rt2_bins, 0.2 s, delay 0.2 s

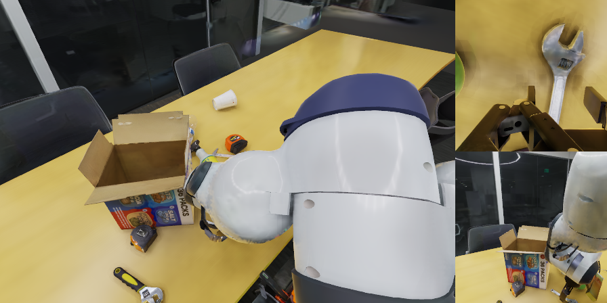R 408 104 21, 24 11 -96, -44 90 0, 58. Camera 57 422 780, 54 -51 -67, -69 -73 0

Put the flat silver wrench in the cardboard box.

0 128 128 128 128 128 128 91
